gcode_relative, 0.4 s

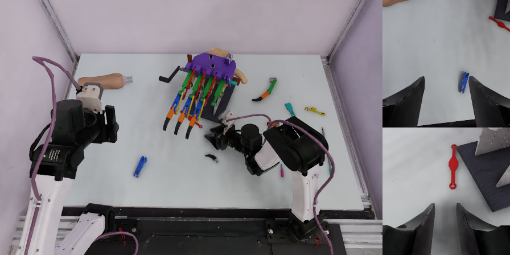R 350 -32 29, 60 77 -20, 78 -62 -4, 29. L 241 284 268, 83 -9 -55, -10 -99 1, 62. Camera -174 18 958, 51 2 -86, 2 -100 -1

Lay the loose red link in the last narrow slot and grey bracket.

T1 G91 G1 X0.0 Y0.8 Z-0.1 A-0.1 B0.2 C0.7 S30.1
T2 G91 G1 X0.0 Y0.0 Z0.0 A0.0 B0.0 C0.0 S62.6
